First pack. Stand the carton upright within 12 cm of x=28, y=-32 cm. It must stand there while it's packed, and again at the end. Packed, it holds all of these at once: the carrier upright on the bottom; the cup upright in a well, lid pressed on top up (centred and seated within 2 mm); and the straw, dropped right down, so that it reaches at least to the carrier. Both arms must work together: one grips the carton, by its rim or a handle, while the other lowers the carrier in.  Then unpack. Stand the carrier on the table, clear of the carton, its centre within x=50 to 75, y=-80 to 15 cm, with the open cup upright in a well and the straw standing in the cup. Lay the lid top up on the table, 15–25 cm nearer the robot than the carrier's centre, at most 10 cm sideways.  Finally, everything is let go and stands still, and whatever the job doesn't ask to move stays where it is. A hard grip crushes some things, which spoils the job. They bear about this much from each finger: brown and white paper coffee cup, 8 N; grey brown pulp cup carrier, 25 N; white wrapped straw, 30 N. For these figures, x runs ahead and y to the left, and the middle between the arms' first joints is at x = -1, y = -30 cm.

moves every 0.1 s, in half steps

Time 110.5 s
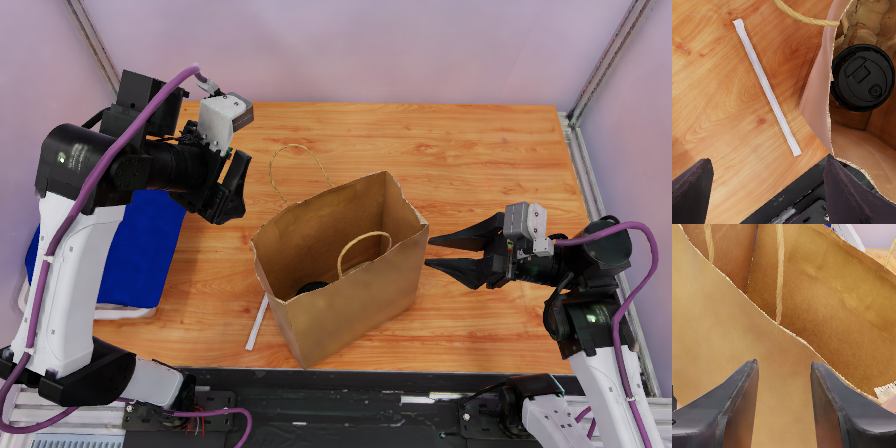C559 R531654332402497519520482596029 L461650353544578545577493437055

L466510550504490500500
L473518556503490501500
L477530563499490503500
L471542573496486505500
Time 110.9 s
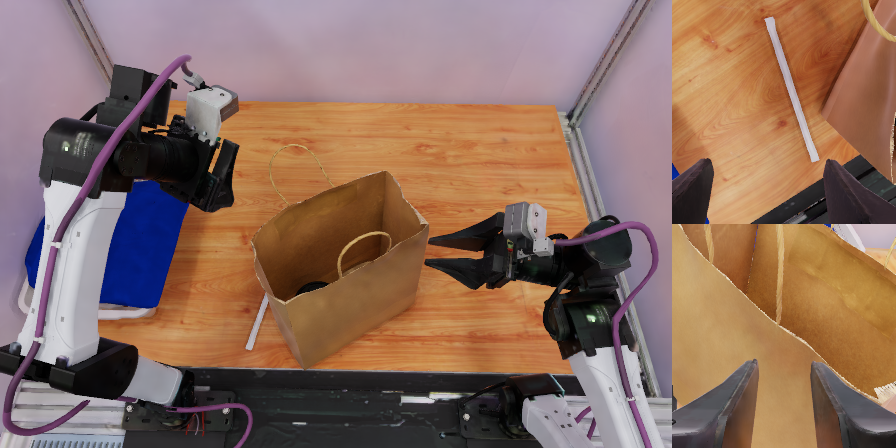C559 R531654332402497519520482596029 L456655360538579547583493444055

L475534564497488504500
L481542561497488506490
L487550555493488508490
L489564559489484508493
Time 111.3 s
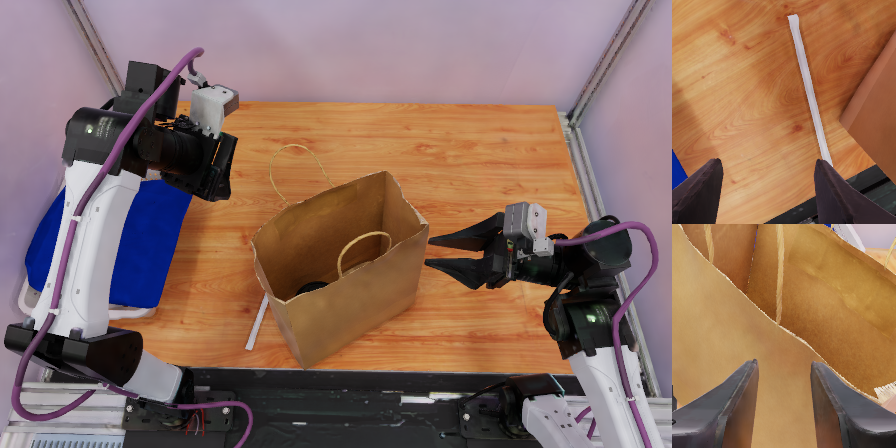C559 R531654332402497519520482596029 L453663368532583544586493450046

L489552551490486508500
L498558547488486507500
L505560538485488506500
L511572537481488506500
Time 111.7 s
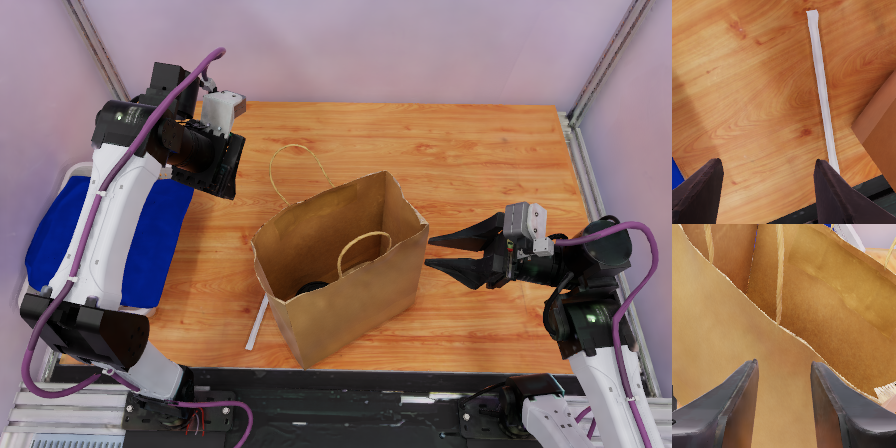C559 R531654332402497519520482596029 L453674373526589539590493456045

L510562531482490505500
L521566525481492506500
L527564520481492506500
L533574518476494506500
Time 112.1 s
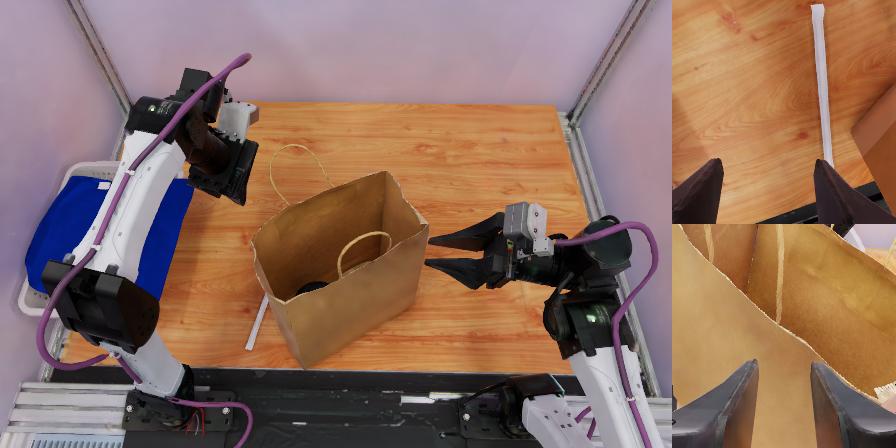C559 R531654332402497519520482596029 L456685376521593529591492460045

L527564515480494504500
L526568513478494505484
L528568510477494504484
L535576510473496505489
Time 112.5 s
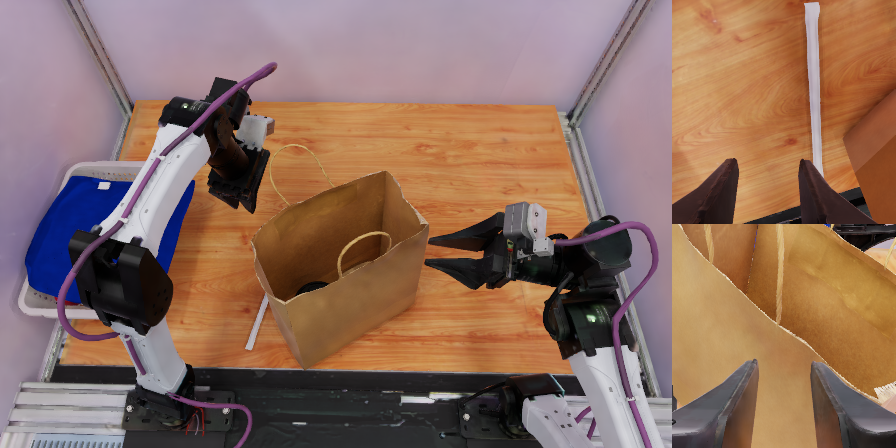C559 R531654332402497519520482596029 L460696378518597518592490463030

L529564507477496504500
L531564506475496504500
L532558508477496504500
L537564509474496503500
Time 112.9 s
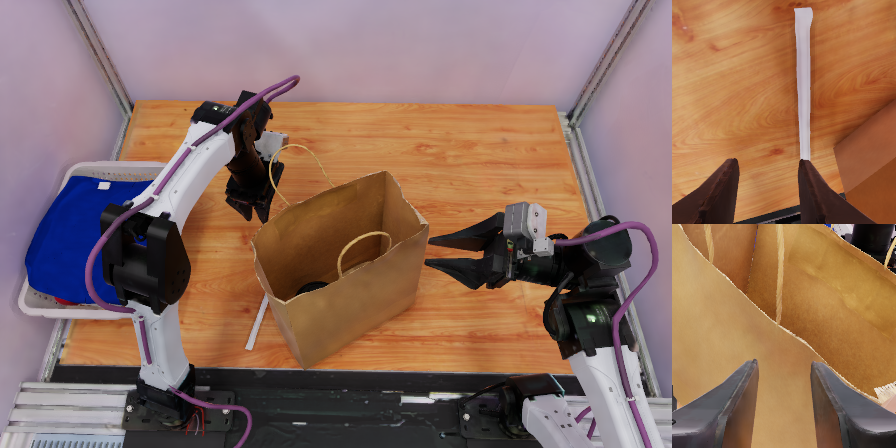C559 R531654332402497519520482596029 L464708379514599505593488466030

L533554507479496503500
L530544504480496502500
L527528503484496500500
L526522506486498499500
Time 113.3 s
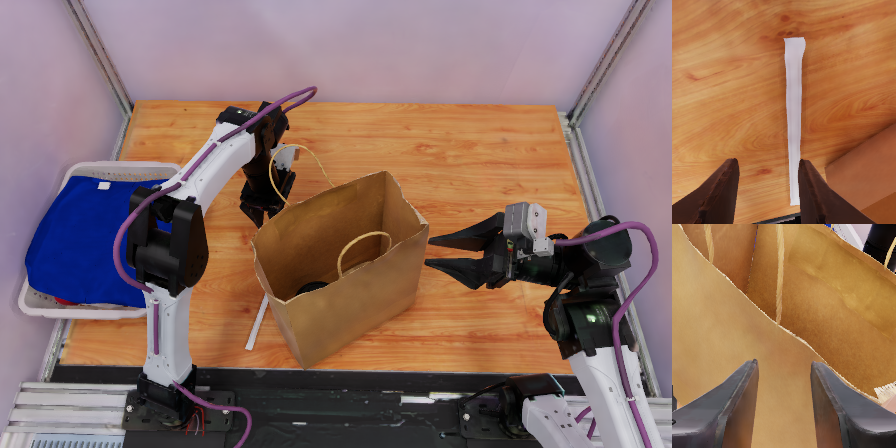C559 R531654332402497519520482596029 L467718380511599496594488469030

L523520501484498500500
L519518494483498498500
L519510492485498497500
L518504490486498496500
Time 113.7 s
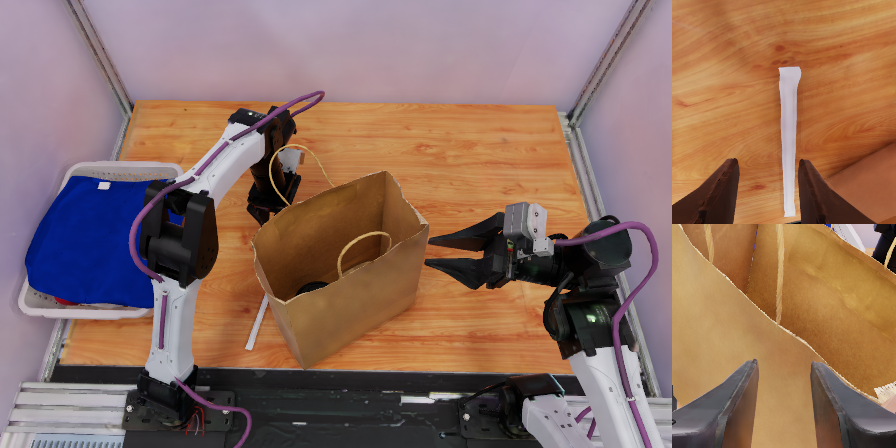C559 R531654332402497519520482596029 L469723382510599492595488470030

L518502490486500496500
L518502490486500496500
L518504490486500496500
L515502490487500498500
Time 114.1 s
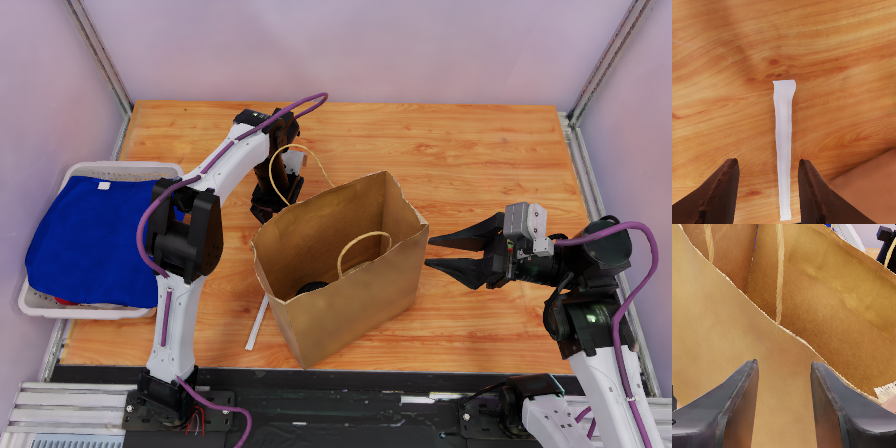C559 R531654332402497519520482596029 L471725382510599489595488471030

L512496489489500497500
L511490487491500496500
L509486488491500496500
L509486488491500496500
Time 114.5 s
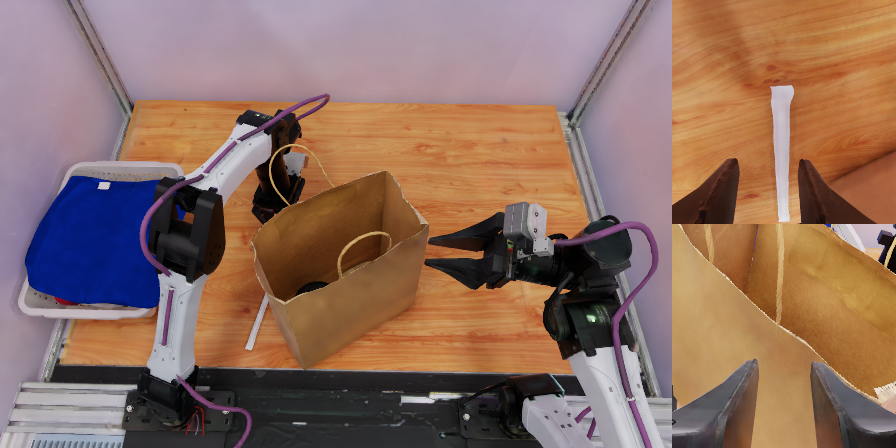C559 R531654332402497519520482596029 L471726382510599488595487471030

L508486489491500496500
L508488489494500497500
L505494488495500498500
L501498490
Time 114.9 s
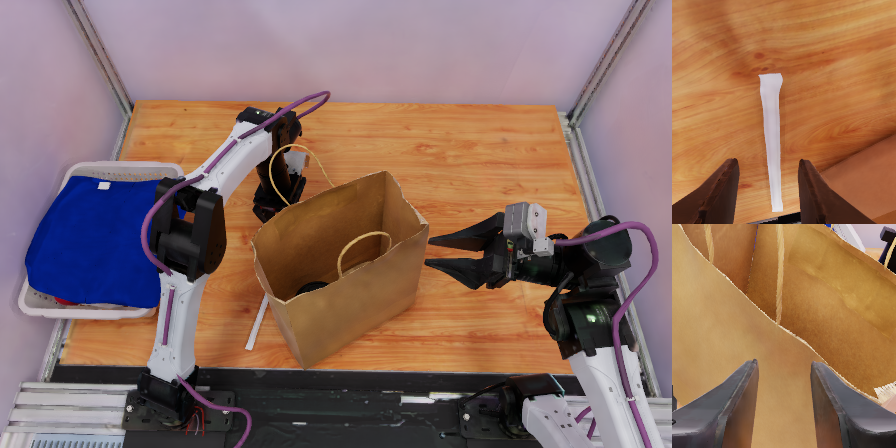C559 R531654332402497519520482596029 L472724381511598486595485472030

L500500496
hold
hold
hold
L499522489
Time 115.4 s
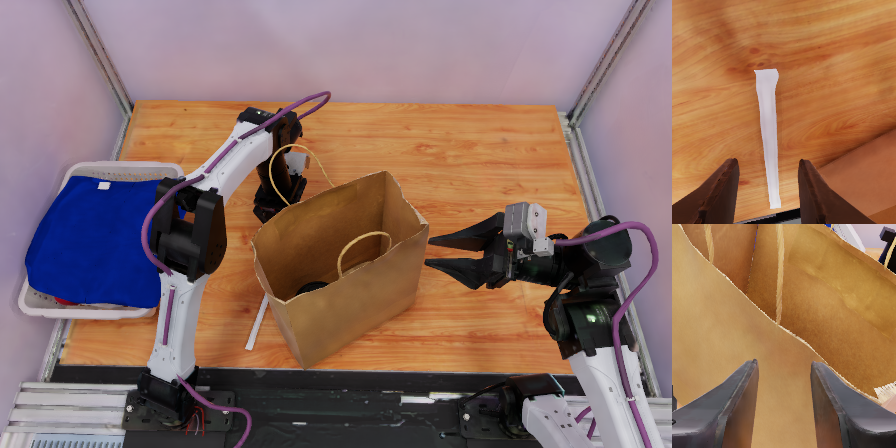C559 R531654332402497519520482596029 L472724380511598485595485472030

L499542478
L499556469500498500500
L505544477507498496500
L511520496515498494500
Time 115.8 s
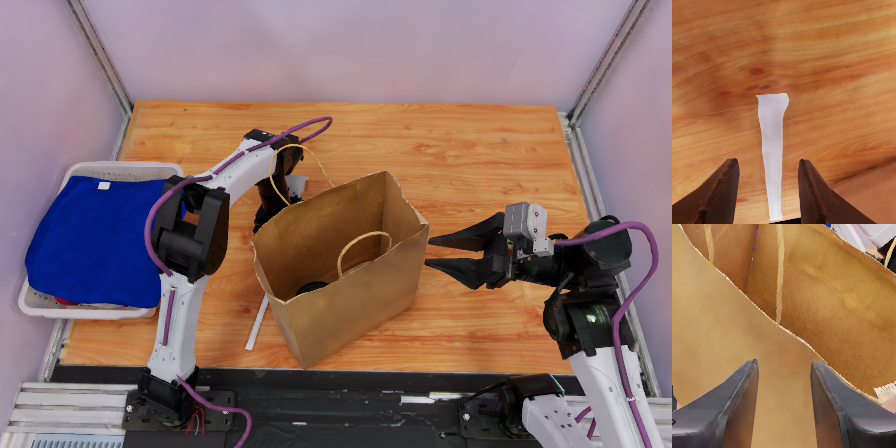C559 R531654332402497519520482596029 L471735373508597478595486473030

L512510509519498492500
L511506517517498493500
L509510513513498495500
L508504510511500496500
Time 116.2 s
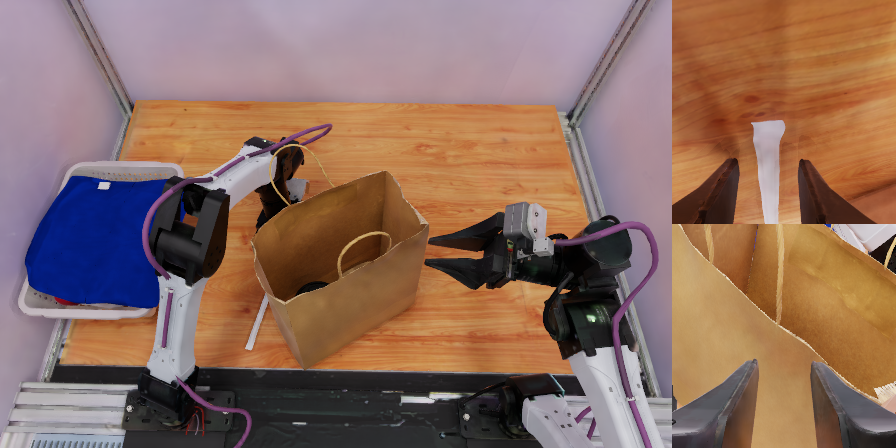C559 R531654332402497519520482596029 L472738374510598482595485474030

L506506506509500495500
L503506505507500496500
L503508505507500496500
L502514504505500497500
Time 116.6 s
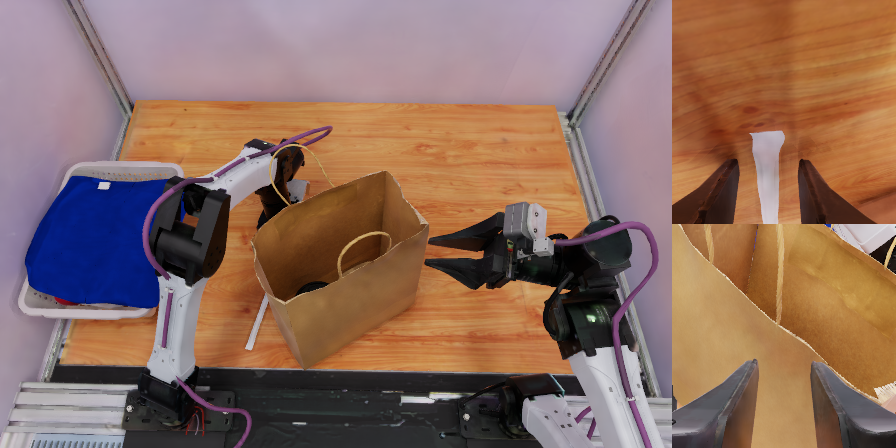C559 R531654332402497519520482596029 L472739374510598482595485474030

L502514504505500497500
L502514504
L502514504
L502514504
L502514504
L502514504
L502514504
L502514504505500497475
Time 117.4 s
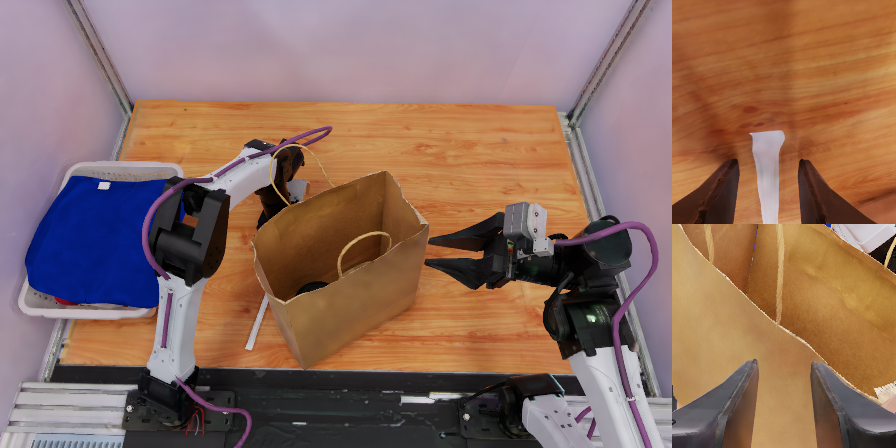C559 R531654332402497519520482596029 L472739374510598483595485473026

L502514504505500497475
L502514504505500497483
L504512503
L504512503
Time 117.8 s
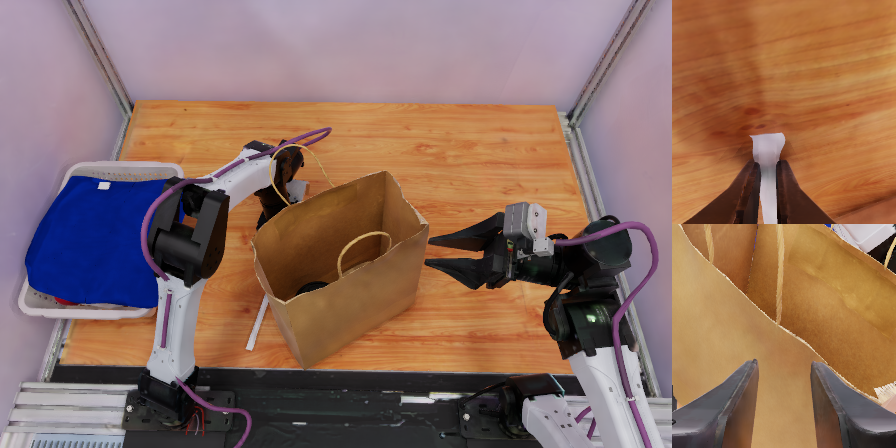C559 R531654332402497519520482596029 L472739374511598484595485473008

L502510504
L502512504
L504512503
L504512503
L504512503
L502510504
L502512504
L504512503
L504512503
L504512503
L504512503
L502500504
L504488503
L499450503
L495414503507500496500
L470378507522500490500
L444348510536500483500
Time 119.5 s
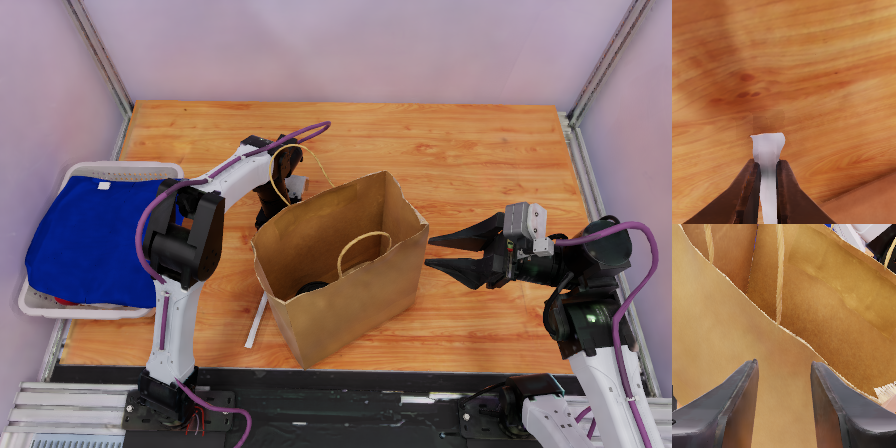C559 R531654332402497519520482596029 L471732374513598487595484473008

L419336510548502479500
L402346508551502477500
L404368507550504479500
L414382506548508479500
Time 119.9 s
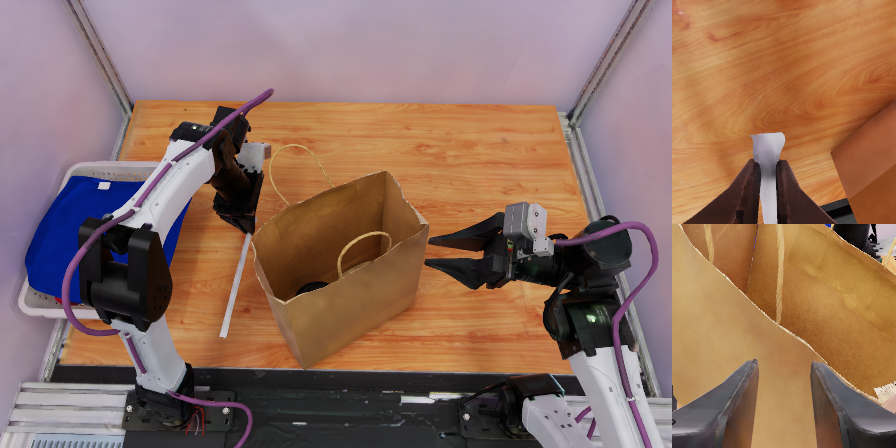C559 R531654332402497519520482596029 L457708375524596512594480472008

L437382514550512479500
L453376519554514477500
L476372522554514477500
L492366527556516476500
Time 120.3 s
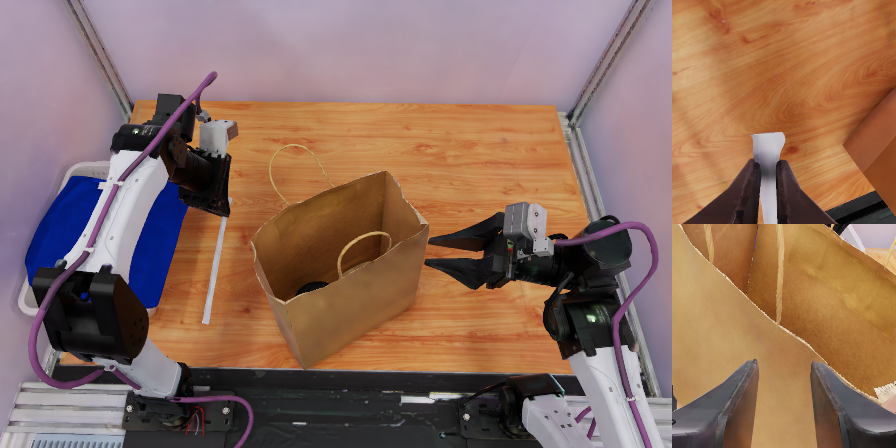C559 R531654332402497519520482596029 L450692375534589531591477466008

L510358535559516475500
L522348540562516475500
L535342540564516474500
L544338542565516473500
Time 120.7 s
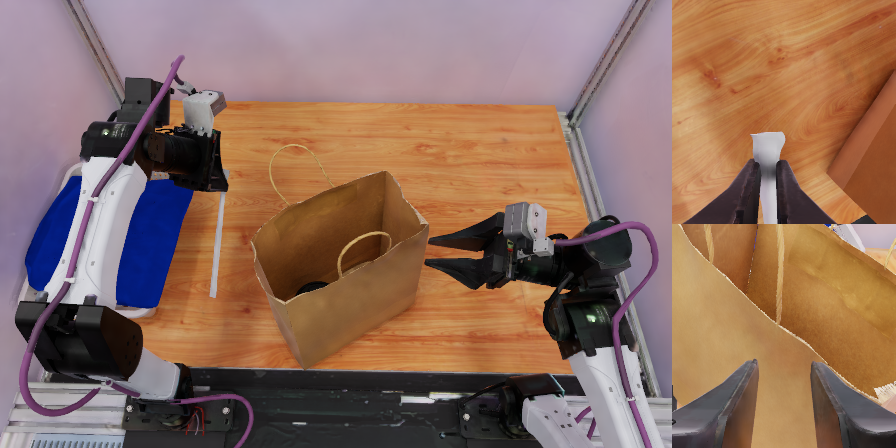C559 R531654332402497519520482596029 L453674379546575548586476456008

L553338542565514473500
L561338542565514473500
L573334542565514473500
L557368533553512480500
